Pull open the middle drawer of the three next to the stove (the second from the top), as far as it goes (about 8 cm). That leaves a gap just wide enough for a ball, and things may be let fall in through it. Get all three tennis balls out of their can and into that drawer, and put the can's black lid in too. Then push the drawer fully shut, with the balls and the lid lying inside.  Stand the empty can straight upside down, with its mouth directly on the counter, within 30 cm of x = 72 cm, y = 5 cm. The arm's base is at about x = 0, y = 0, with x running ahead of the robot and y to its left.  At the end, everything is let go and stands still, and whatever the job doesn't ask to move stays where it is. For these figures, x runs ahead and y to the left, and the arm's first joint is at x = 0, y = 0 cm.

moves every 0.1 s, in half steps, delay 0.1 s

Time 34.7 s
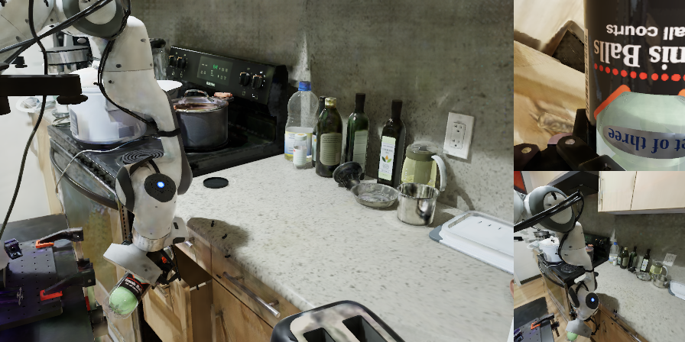C522 R424681503472591532411463527074e413511490

R500490494
R500490496
R498488498
R498490498
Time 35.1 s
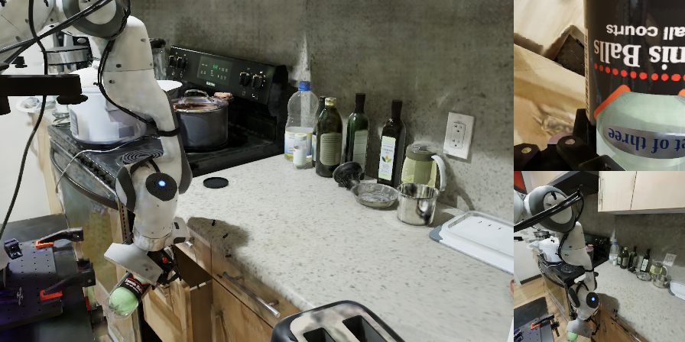C522 R424681502471591530411463528074e413511490

R496490498
R496492498
R496494498
R496498498
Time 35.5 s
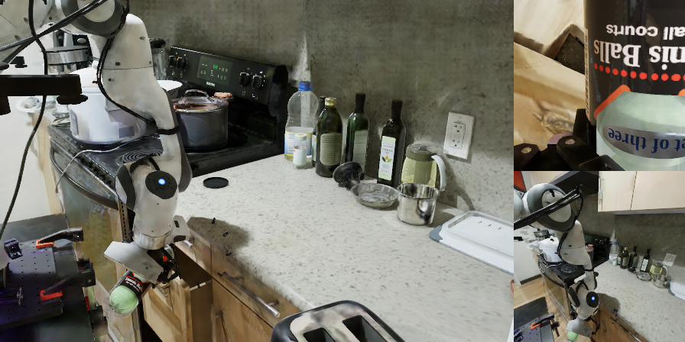C522 R424680502472591531411463528074e412510490

hold
hold
hold
hold
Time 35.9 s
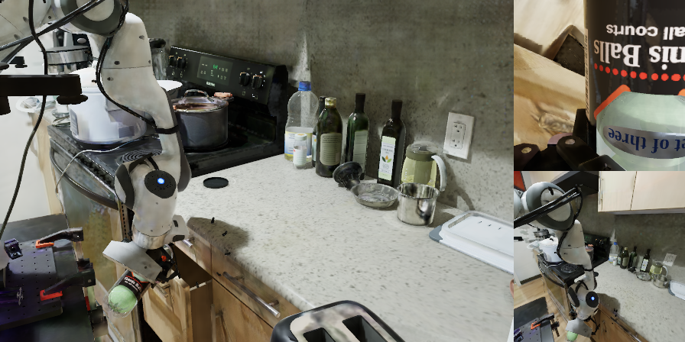C522 R423679502471591530411463528074e412510490

hold
R502496502492500504490
R502490502486500505490
R504482504477500509490
R506478508473500508490
R505474510471502510490
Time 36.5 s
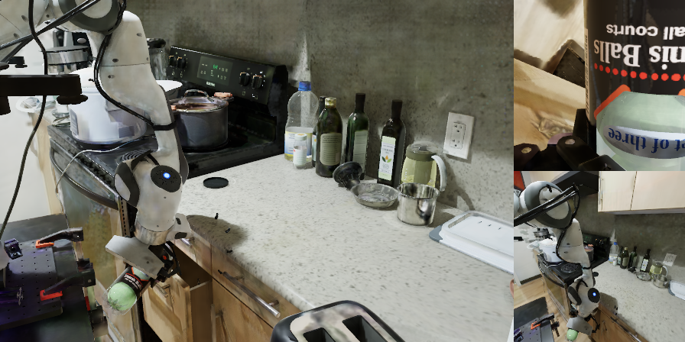C522 R423678501468592523413462530074e409509492

R505474510469502510490
R503476510471502510490
R501478512471502512490
R503480512473504514490
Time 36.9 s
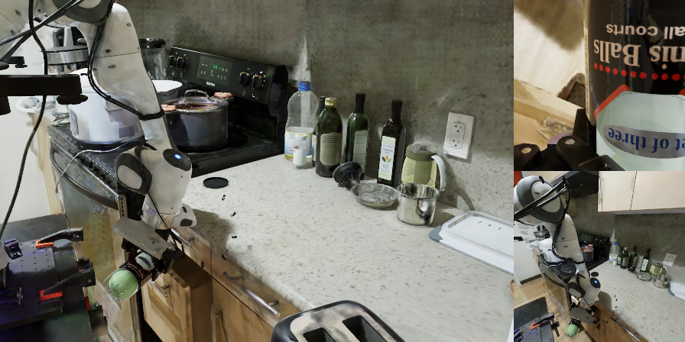C522 R424674502464593506414465537074e401506498

R505482512473504516490
R507482512473504516490
R509484513471502516490
R509490511473502514490
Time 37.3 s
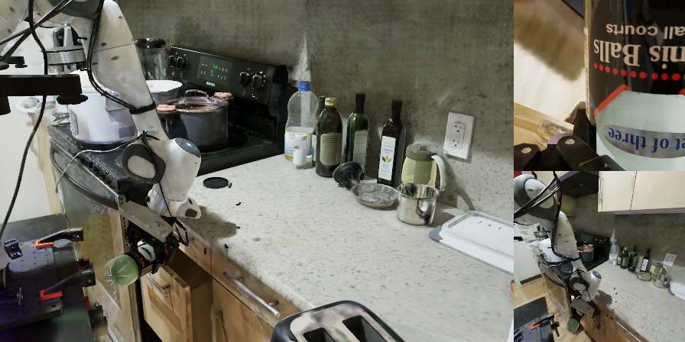C522 R424670504459591495416465542074e396506501

R508498508475502515490
R506508504483500511490
R506514498489500509490
R506516496494500506490
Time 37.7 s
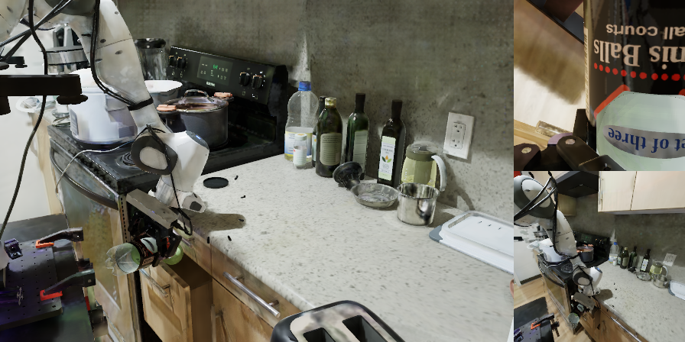C522 R425667506456589486418466546074e393506504

R506516494496500506490
R504514496496500506490
R504514498498500506490
R504514498
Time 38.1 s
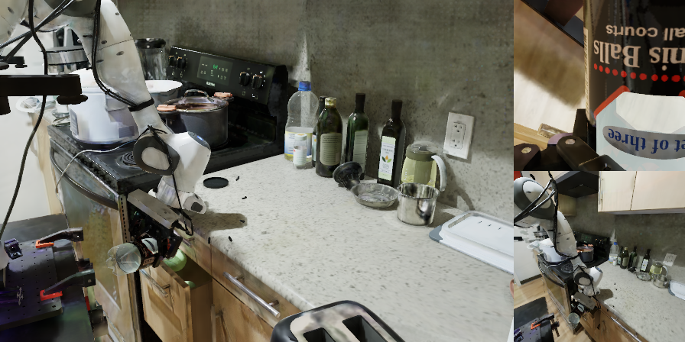C522 R425667505455588485418466547074e393508504

R502512498
R502508500
hold
hold
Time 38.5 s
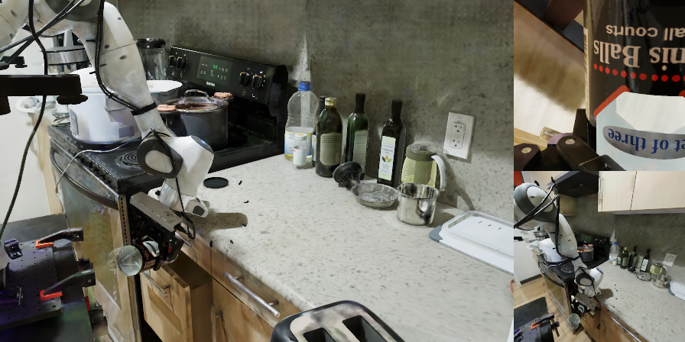C522 R425669505454587484419465547074e394510506

R500496502
R498496500
R498496500
R498496500
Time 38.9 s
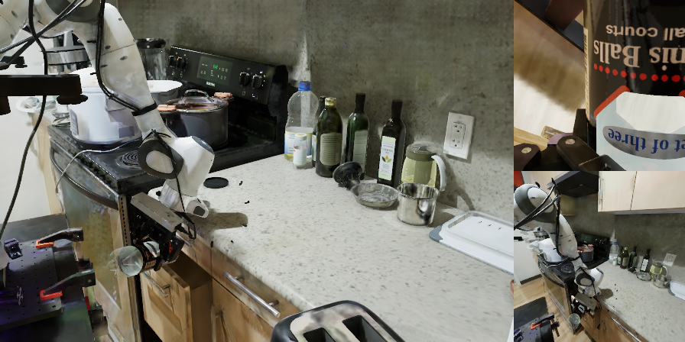C522 R426669505453587484419465547074e394510506

R498496502
R496496502
R496496502
R496496504
